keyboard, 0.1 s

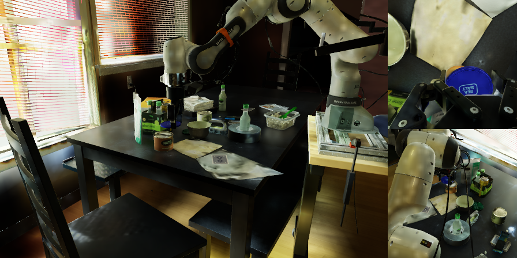R -70 361 1120, 2 100 0, -24 0 -97, 78. Camera 478, 0 32 95, 100 0 0

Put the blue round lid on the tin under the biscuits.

> a4 f3 w3 x20
